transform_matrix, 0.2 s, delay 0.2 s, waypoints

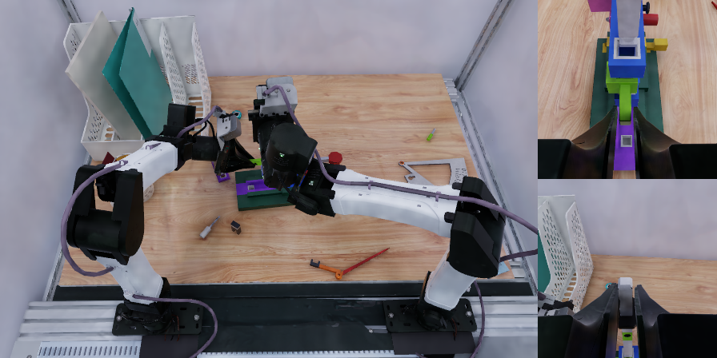R 336 53 351, 99 11 9, 11 -99 -1, 12. L 339 96 147, 10 -96 -27, -99 -10 1, 10. Camera -200 51 920, 53 0 -85, -1 -100 -1
right matrix: -0.085 0.109 0.990 0.336 -0.015 -0.994 0.108 0.053 0.996 -0.006 0.086 0.351; gripper: 0.012
left matrix: 0.042 -0.994 0.096 0.339 -0.269 -0.104 -0.957 0.096 0.962 0.015 -0.272 0.147; gripper: 0.010

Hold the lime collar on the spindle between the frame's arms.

right matrix: -0.076 0.111 0.991 0.336 -0.009 -0.994 0.110 0.055 0.997 -0.001 0.077 0.340; gripper: 0.000
left matrix: 0.034 -0.994 0.102 0.339 -0.269 -0.107 -0.957 0.096 0.963 0.005 -0.271 0.147; gripper: 0.000
